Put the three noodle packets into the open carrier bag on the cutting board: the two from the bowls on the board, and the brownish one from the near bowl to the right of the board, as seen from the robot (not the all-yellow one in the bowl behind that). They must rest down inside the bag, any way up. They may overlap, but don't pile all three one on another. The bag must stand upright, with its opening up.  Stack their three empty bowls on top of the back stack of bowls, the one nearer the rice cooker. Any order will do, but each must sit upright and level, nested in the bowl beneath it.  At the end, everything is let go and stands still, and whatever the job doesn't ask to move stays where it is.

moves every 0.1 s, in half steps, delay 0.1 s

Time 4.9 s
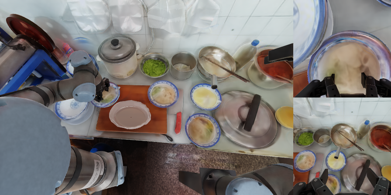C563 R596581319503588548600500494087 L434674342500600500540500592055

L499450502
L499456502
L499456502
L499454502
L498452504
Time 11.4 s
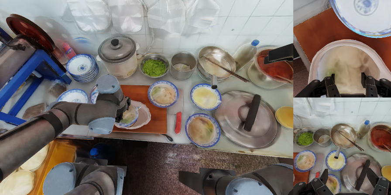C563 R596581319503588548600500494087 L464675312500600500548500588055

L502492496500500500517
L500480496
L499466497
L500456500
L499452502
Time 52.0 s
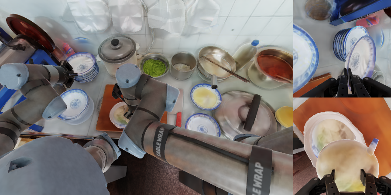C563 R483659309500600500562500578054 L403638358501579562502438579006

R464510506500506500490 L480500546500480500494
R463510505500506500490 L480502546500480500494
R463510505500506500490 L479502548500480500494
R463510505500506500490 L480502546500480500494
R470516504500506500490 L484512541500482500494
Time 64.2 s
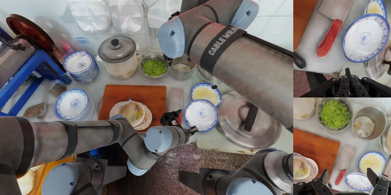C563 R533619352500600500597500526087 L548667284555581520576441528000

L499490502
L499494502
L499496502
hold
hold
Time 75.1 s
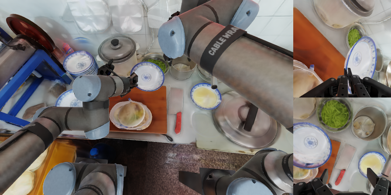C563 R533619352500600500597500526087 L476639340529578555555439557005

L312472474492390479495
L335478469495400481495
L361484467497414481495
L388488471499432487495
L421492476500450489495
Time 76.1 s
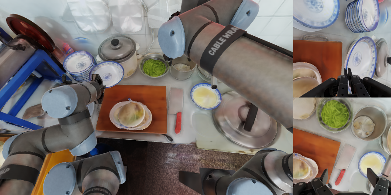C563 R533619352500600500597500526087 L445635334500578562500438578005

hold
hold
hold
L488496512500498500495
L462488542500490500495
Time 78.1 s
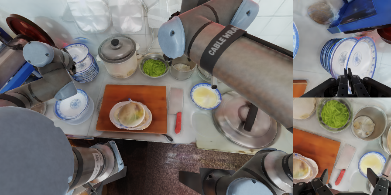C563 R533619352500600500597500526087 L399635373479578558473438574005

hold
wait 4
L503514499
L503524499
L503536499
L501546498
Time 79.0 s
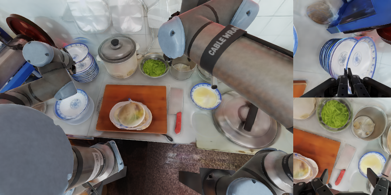C563 R533619352500600500597500526087 L399636373479578558473438574005

L501550498
L501552498
L501542498
L501534498
L501526498
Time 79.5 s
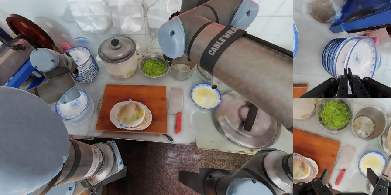C563 R533619352500600500597500526087 L399643373479578558473438574005

L501516498500500500521
L501510498500500500521
L501506498500500500521
L501504498500500500521
L502494495500500500514
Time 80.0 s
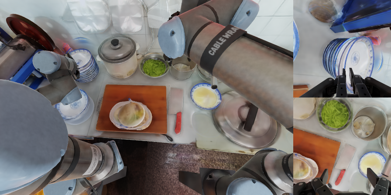C563 R533619352500600500597500526087 L399644373479578559473438573026

L504482491
L506470487
L507462484
L505456483
L505454483
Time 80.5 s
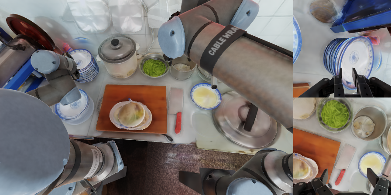C563 R533619352500600500597500526087 L400641372479578558473438574026

L505452483
L505456485
L505456483500500500540
L505454483500500500540
L505454483500500500540
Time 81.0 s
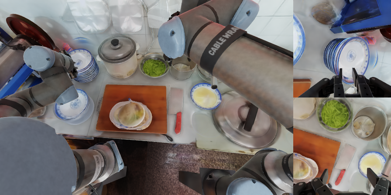C563 R533619352500600500597500526087 L401635369479578558473438574026

L505452483500500500540
L505452483500500500540
L505450483500500500537
L505450483500500500523
L505454485500498500522
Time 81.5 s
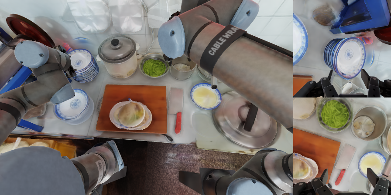C563 R533619352500600500597500526087 L402628366479578558473438574073

L505466489500498500515
L503478493
L502486496
L501492498
L501494498
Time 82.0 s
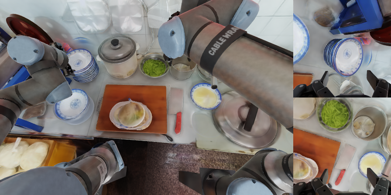C563 R533619352500600500597500526087 L402624365479579558473438574087

L500496500
hold
hold
hold
hold
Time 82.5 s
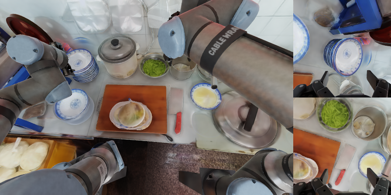C563 R533619352500600500597500526087 L402624365479578558472438573087

hold
hold
hold
hold
hold
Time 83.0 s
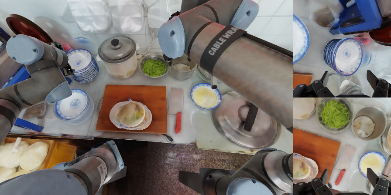C563 R533619352500600500597500526087 L402624365478578558472438573087

hold
hold
hold
hold
hold
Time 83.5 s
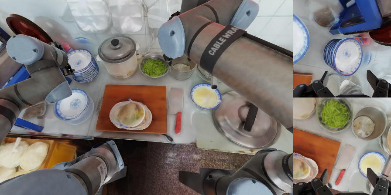C563 R533619352500600500597500526087 L402624365478578558472438573087

done
